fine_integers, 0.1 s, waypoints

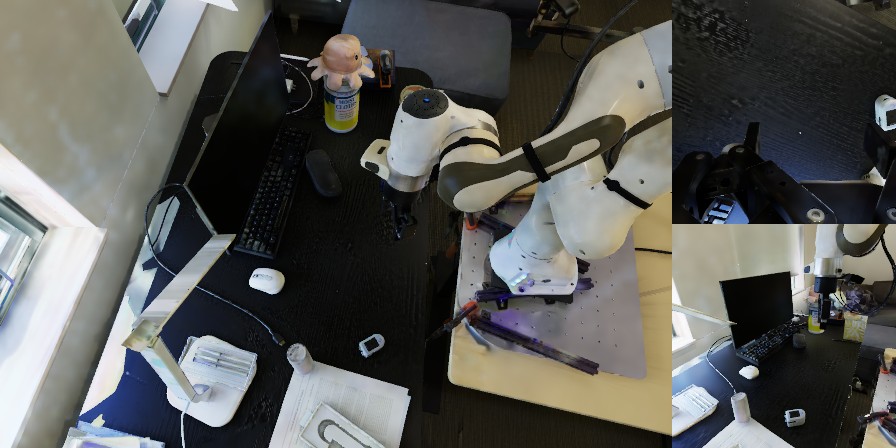R 343 67 253, 1 10 -100, -45 89 9, 77. Camera 377 529 1102, 9 -45 -89, -98 -21 1
34294,6741,25322,-7200,30254,1482,7670

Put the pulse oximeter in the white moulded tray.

34181,12501,21587,-7327,30207,1533,7691
